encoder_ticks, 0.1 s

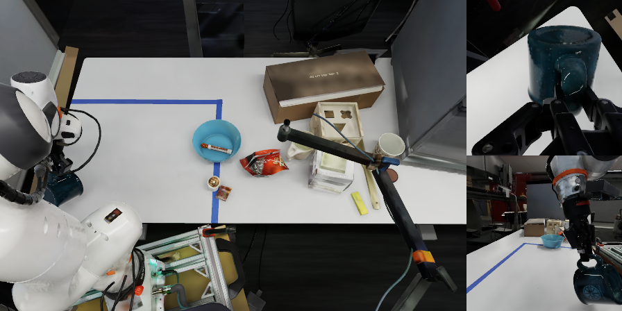R joints 30 -3 -15 -152 27 138 44, 351 161 155, -21 28 -94, 77 64 2, 25. Camera -167 -259 1012, 43 -13 -89, -28 -96 0
2394,2011,1883,320,2356,3618,2543,25

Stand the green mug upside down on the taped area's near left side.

2342,2157,1840,448,2466,3470,2387,0
